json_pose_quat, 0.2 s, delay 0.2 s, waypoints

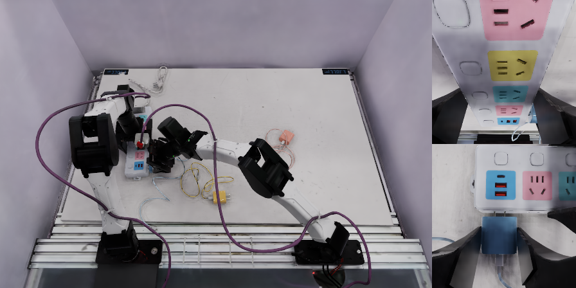R 295 259 32, -7 81 -58, 100 9 0, 42. L 365 332 24, 0 -3 -100, 7 -100 3, 80. Camera -179 11 962, 52 3 -86, 1 -100 -3
{"right": {"position": [0.295, 0.259, 0.032], "rotation": [0.340, -0.601, -0.653, -0.310], "gripper": 0.042}, "left": {"position": [0.365, 0.332, 0.024], "rotation": [0.013, 0.999, 0.037, 0.000], "gripper": 0.080}}

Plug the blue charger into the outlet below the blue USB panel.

{"right": {"position": [0.285, 0.283, 0.054], "rotation": [0.359, -0.568, -0.659, -0.339], "gripper": 0.000}, "left": {"position": [0.365, 0.302, 0.026], "rotation": [0.072, 0.996, 0.059, -0.003], "gripper": 0.063}}
